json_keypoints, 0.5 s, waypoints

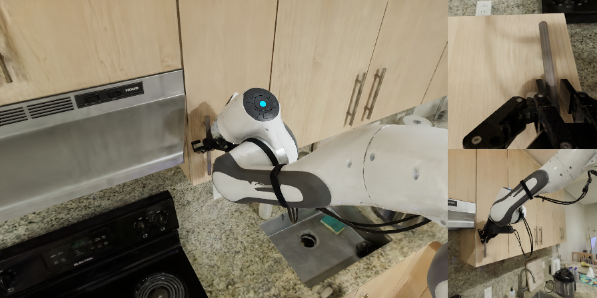R 617 166 737, 68 9 -73, -11 99 2, 23. Camera -60 385 1276, 74 -29 -61, -37 -93 0
{"arm": {"points": [535.3, 156.3, 825.1, 618.8, 145.2, 736.9, 614.2, 187.7, 737.7]}}

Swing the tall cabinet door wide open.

{"arm": {"points": [533.2, 155.5, 826.6, 614.1, 154.9, 737.3, 611.7, 174.7, 737.3]}}
